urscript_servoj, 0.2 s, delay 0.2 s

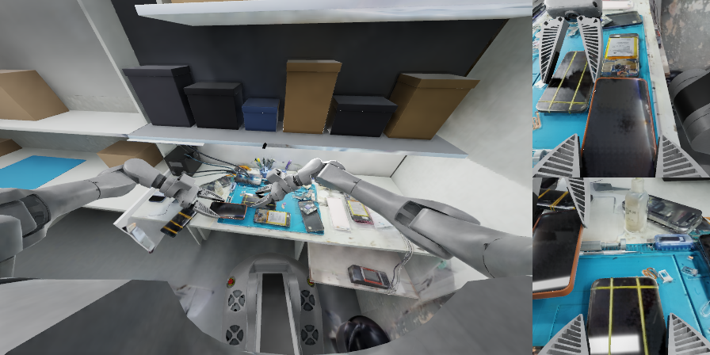R joints -36 -34 -51 -89 18 -28 48, 382 77 8, 12 75 -65, 99 -16 0, 79. L joints 26 67 69 -65 -39 -30 -75, 307 239 40, -2 -78 -63, -99 9 -8, 75. Base. Camera -108 25 590, 75 0 -66, 0 -100 -1
servoj([-0.6251, -0.5969, -0.8955, -1.5454, 0.3099, -0.4801, 0.8450]) # right
rq_move(87) # right
servoj([0.4529, 1.1667, 1.2092, -1.1271, -0.6758, -0.5262, -1.3123]) # left
rq_move(95) # left
set_base([0.000, 0.000, 0.0000])

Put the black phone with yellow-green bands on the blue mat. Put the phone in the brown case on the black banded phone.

servoj([-0.6236, -0.5942, -0.8974, -1.5303, 0.3079, -0.4672, 0.8597]) # right
rq_move(55) # right
rq_move(120) # left
set_base([0.000, 0.000, -0.0003])
